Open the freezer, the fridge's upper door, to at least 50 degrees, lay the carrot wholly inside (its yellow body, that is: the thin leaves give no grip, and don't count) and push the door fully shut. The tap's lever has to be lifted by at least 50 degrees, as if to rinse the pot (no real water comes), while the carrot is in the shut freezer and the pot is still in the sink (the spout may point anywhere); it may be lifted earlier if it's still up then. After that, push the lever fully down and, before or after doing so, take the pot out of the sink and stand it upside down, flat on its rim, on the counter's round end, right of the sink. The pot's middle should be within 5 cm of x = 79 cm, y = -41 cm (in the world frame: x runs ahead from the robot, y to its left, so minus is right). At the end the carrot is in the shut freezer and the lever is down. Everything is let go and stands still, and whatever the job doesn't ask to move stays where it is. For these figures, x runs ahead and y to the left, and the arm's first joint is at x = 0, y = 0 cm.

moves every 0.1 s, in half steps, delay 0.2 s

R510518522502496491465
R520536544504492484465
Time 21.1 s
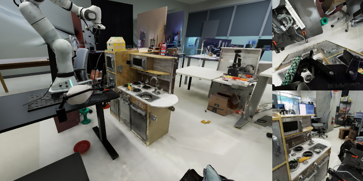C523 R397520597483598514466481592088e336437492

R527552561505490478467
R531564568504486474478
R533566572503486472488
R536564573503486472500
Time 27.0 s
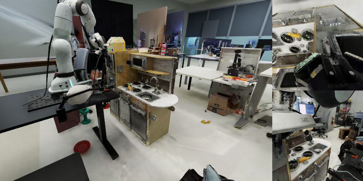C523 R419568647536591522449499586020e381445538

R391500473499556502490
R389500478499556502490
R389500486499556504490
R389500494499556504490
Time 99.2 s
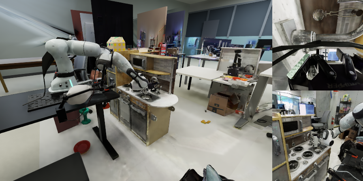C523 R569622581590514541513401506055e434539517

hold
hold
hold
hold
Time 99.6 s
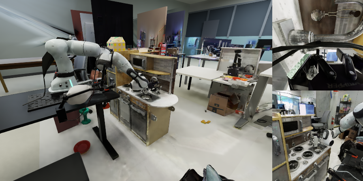C523 R569621581590513541511401506055e435538516

hold
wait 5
R498508499
R495514497
R493520496
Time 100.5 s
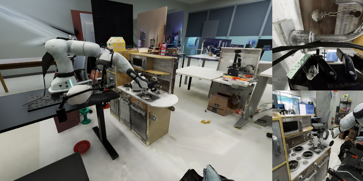C523 R569622581590513541511401506055e435539516

R490522494
R492516494
R494514493
R494514493
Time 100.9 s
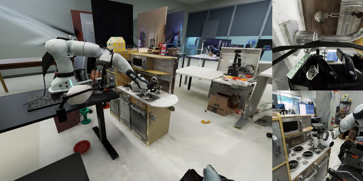C523 R567624581590512541511401506055e434540516

R494514493
R496512493e502494506
R497508495e502494508
R498506494
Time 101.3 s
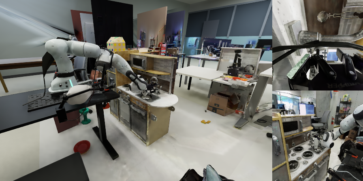C523 R566626581590512541511401506055e434541516

hold
R500500500
R500500500
hold
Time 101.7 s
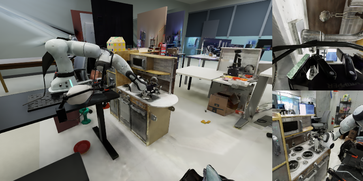C523 R566627580590512541509401508055e434541516

hold
R502496501
R502494501
R502496499
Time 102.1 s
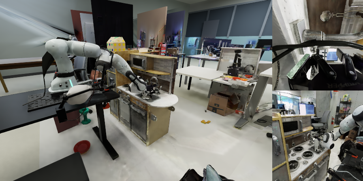C523 R566628580591512541510401506055e434541516

hold
hold
R496504501
R496504501
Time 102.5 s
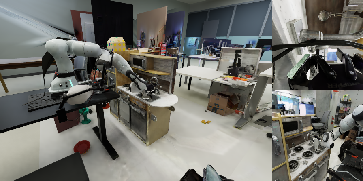C523 R566627580590512541510401506055e434541517

R496504501
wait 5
R502502499
R504502499
R506504500
R508504500
R511504501
R513504501
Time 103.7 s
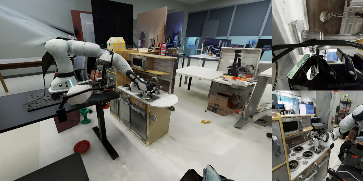C523 R566628580590512541511401506055e434541517

R511504503
R509506504
R509508504
R509510502
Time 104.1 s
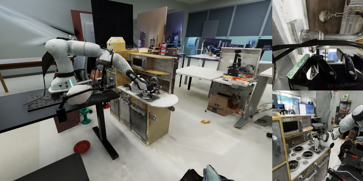C523 R566627580590513541511401507055e434541517

R510506499
R515498496
R514496498
R500500500500500500500
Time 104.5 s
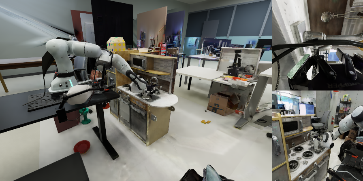C523 R566629581590514541513401506055e433543519

R500500500
R504492499
R508486498
R511482495
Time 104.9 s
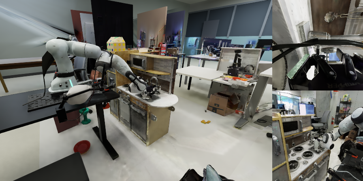C523 R565632581590515541514401506055e432544519

R525462491500500494500
R536444488499500490500
R544428493499500490500
R549416497500500492500
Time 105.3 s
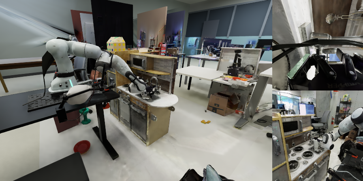C523 R564633581590515541514401506055e432544520

R547408506500500492500
R546404511500500494500
R533426508
R523448500
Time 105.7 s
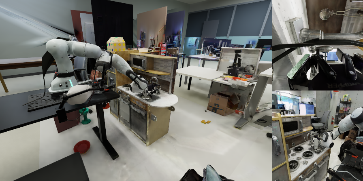C523 R569626581590513541511401507055e432544520

R516466490
R513476486
R512478484
R512478484
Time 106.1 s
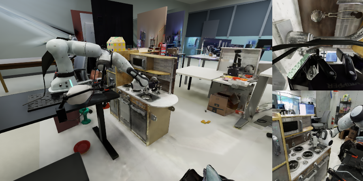C523 R571621583590512542510401507055e433542522

R513478486
R510482489
R502490493
hold
R494504502
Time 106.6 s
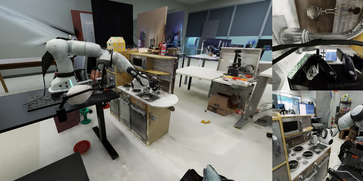C523 R573618581591512541510401507055e433541521

R495504503
R497502503
hold
hold
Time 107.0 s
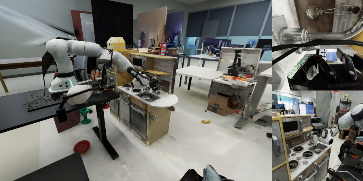C523 R572619581591512541511401506055e433540520

hold
hold
hold
hold
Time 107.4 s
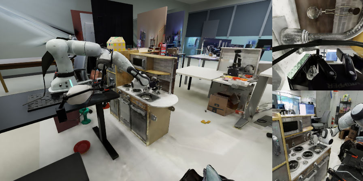C523 R572619581590513541511401507055e434539520

hold
R497506503501498498500
R495510505
R493516504
R492518502
R494522500
R496524499
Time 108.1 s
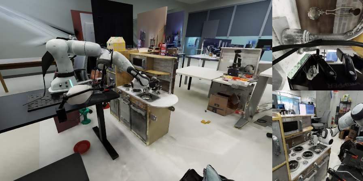C523 R572619582590513541511401507055e434539520

R493526498
R493526496
R495524495
R495522495
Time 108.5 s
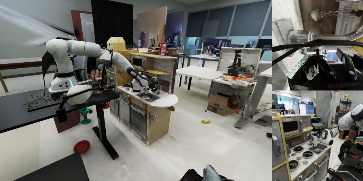C523 R570622582590514541512401507055e433540520

R495522495
R494522493
R497518495
R497514497
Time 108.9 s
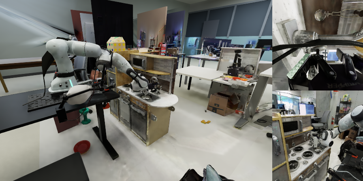C523 R569624581590514541512401506055e433542520

R499510498
R500506500
R500506500
R500506500
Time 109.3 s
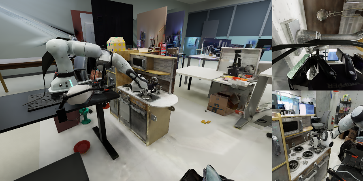C523 R569626581590514540512401506055e433542520

R500506500
R502504499
hold
R504498501
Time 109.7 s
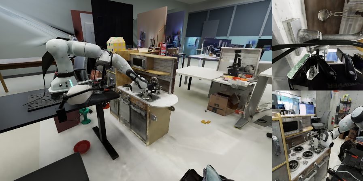C523 R568626581590512541510401507055e432543520

R503496503
R502498506
hold
hold
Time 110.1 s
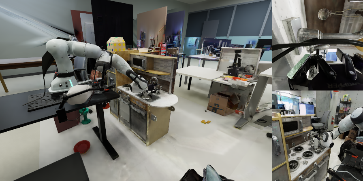C523 R569626581590511541509401507055e432544520

hold
R499502496
hold
hold
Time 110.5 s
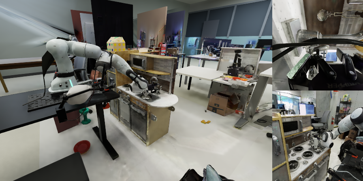C523 R569626581590511542509401506055e432545521

R499504496
R497506497
R495508497
R495510497
R495510497
R495510495
R495508497
R495506497
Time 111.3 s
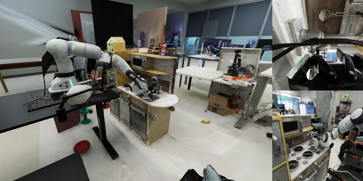C523 R568628581590511542510401507055e431545521

R497506497
R495506497
R495506497
R495506497
R495506497
R495506497
R495506497
R495506497
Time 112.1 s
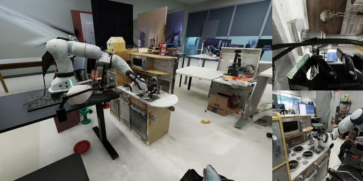C523 R568628581590512542510401507055e431545521

R495506497
R496506499
R496504499
R496504499
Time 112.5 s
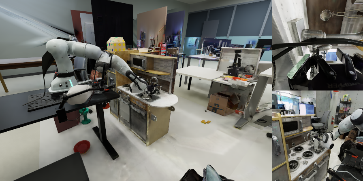C523 R568629580590511541509401506055e431546521

R496504501
R498504501
R498504501
R498504501
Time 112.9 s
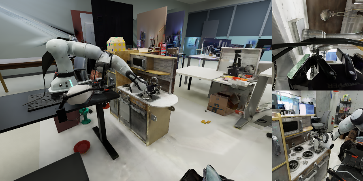C523 R568629580590510541509401506055e431546520

R498504501
hold
R498504501
R498504501
hold
R498502501
R501502502
hold
R501500502
R503500503
R503498503
R505498503
R505498503
R505498505
R507498504
R507498504
R507498504
R508498506
R505500505
R503502503
R500506500
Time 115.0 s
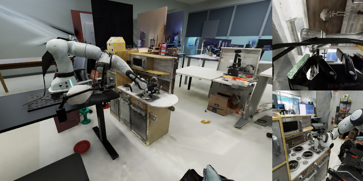C523 R569628581590511542509401507055e431547522

R497514495
R496520491
R494524491
R493520498
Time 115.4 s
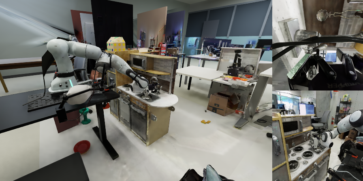C523 R570626582590510542508401507055e430547524

R492516502
R494516500
R495518495
R496518491
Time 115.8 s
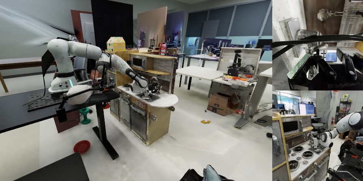C523 R570626582590511542509401507055e429548526

R497508497
R500500500
R506492500
R509486502
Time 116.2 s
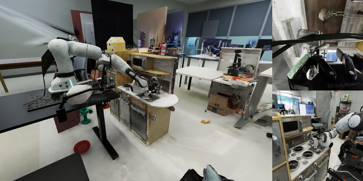C523 R570627582590511542509401507055e428549527

R513472503
R516470504
R513474501e505490497
R519462501
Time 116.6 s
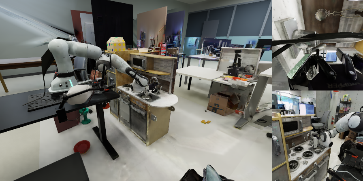C523 R571626582590511542509401506055e428549527

R518466497
R512482491
R504496493
R501500496
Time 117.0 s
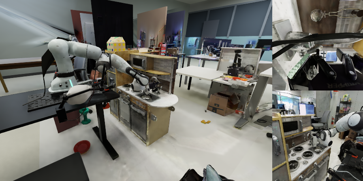C523 R573622583590510542509401504055e428549527

hold
R502496499
R504490501
R507486502
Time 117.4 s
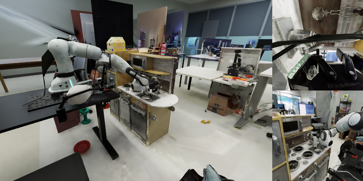C523 R572623582590512541510401506055e428549527

R505486503
R507486502
R509482502
R511476501
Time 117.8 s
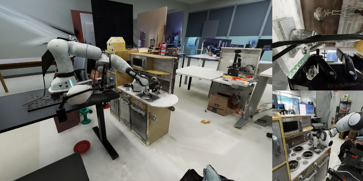C523 R572624582590513541511401507055e428549527

R511476501
R511478501
R509480502
R505488503
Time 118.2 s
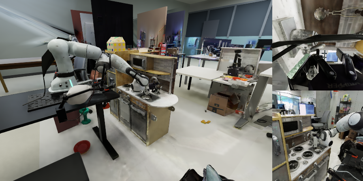C523 R572624582590513541510401507055e428549527

R502494506
R498500507
R497502505
hold
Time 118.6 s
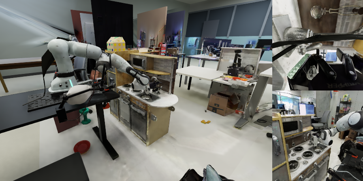C523 R573621582590512541510401507055e429548527

hold
hold
hold
hold
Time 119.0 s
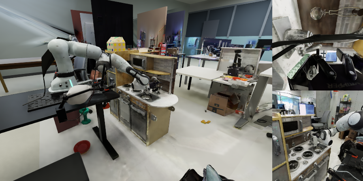C523 R573621582590511541509401507055e428548527

hold
R498502499
R496502499
R495502497
R497498495
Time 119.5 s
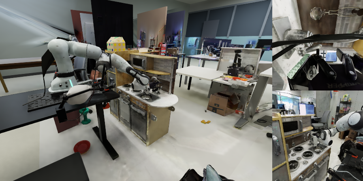C523 R573622583590511542509401506055e429548527

R497494497
R497490497
R494496500
R492504500
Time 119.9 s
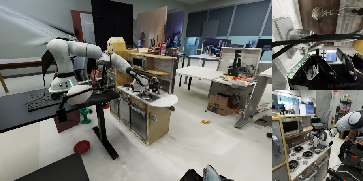C523 R572623582590510542509401505055e430547525

R490508501
R489510499
R492508500
R491506498
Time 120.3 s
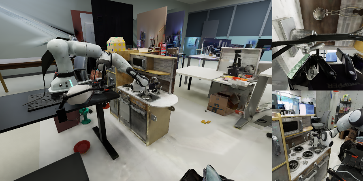C523 R571624581590511542509401505055e431545524

R493506498
R494506500e504498484
Re504498484
hold
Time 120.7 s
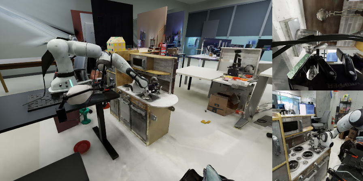C523 R570626581590511542510401505055e431545524

hold
hold
hold
hold
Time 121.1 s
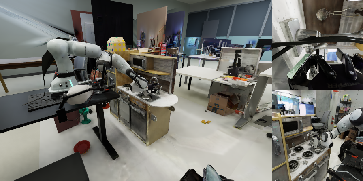C523 R570626581590511541510401505055e431545522

hold
R499504498
hold
R498504499
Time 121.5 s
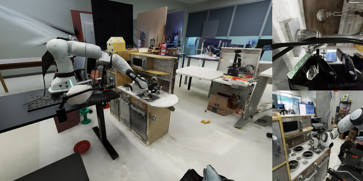C523 R569626581590510541509401506055e431545522

R498506499
R495510497
R493512498
R493510498
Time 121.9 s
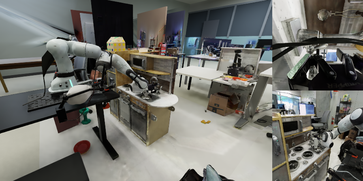C523 R569627581590511541509401507055e431545522

R496508499
R498504499
R498502499
R500502500
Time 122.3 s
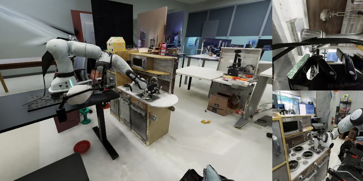C523 R568628581590512541510401507055e431545522

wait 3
R502502501
R502504501
R502504501
R503504503
R503504503
R502504506
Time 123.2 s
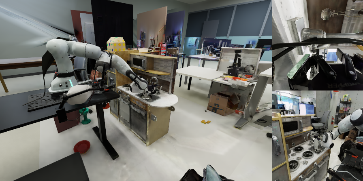C523 R568629580590512541510401507055e431546522

R502506506
R499508504
R496514501
R495518497
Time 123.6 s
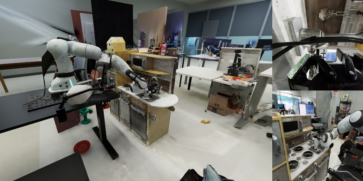C523 R569627581590510542508401507055e430547523

R493522489502502506500
R493526487
R493522489
R496518493
